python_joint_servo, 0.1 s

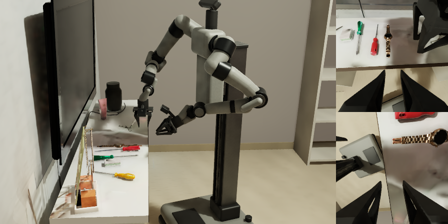R joints -30 30 -64 -114 11 82 -23, 382 -33 82, 3 9 -100, 94 -34 0, 44. L joints 52 39 -20 -144 -2 22 9, 330 56 72, 81 -29 -51, -34 -94 0, 31. Torso joints 680. Base. Camera 871 1743 824, -31 -89 -34, -94 33 0
right.servo_j([-0.518, 0.530, -1.117, -1.989, 0.192, 1.427, -0.400])
right.gripper.move(0.044)
left.servo_j([0.904, 0.677, -0.344, -2.515, -0.035, 0.377, 0.157])
left.gripper.move(0.031)
torso.move(0.680)
base.move(0.000, 0.000, 0.000)

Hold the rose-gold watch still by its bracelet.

base.move(0.010, -0.002, 0.005)
